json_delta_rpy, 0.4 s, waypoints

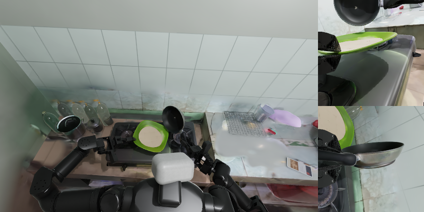R 430 -111 369, 84 46 -28, 36 -86 -35, 26. L 406 240 317, 46 -72 -51, -14 51 -85, 4. Camera -89 49 1310, 64 3 -76, 7 -100 3

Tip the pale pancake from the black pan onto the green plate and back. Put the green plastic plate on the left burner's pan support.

{"right": {"position": {"x": -0.1, "y": -19.3, "z": -11.5}, "rotation": {"roll": 6.2, "pitch": 6.1, "yaw": -0.7}, "grip": 0.00}, "left": {"position": {"x": -3.1, "y": 10.2, "z": 4.0}, "rotation": {"roll": 0.1, "pitch": -0.6, "yaw": -0.7}, "grip": 0.00}}
